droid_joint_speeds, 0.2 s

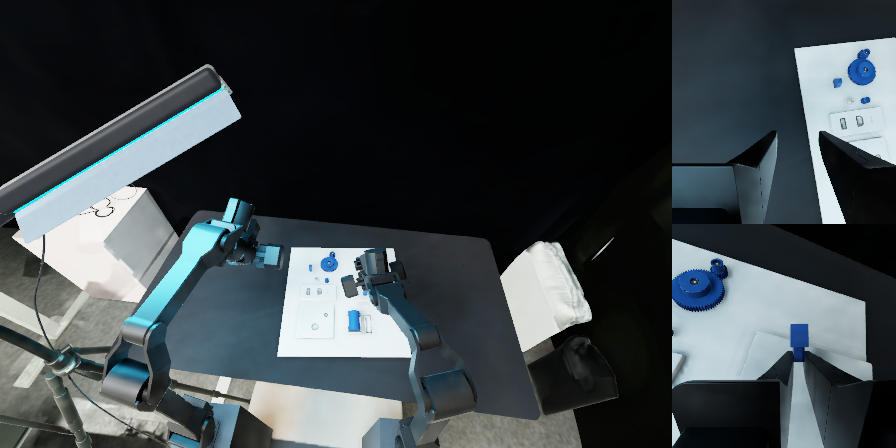R joints 15 99 58 -5 6 -9, 440 -149 80, 69 8 -72, 30 -94 19, 6. L joints -11 94 92 -62 0 -7, 384 175 209, 44 -9 -89, -8 -100 6, 32. Camera -44 -67 861, 66 4 -75, 7 -100 1

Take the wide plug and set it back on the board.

[-0.12, 0.17, 0.28, -0.29, -0.05, 0.05, 1.00, 0.10, -0.04, -0.04, 0.05, -0.06, 0.27, 0.63]
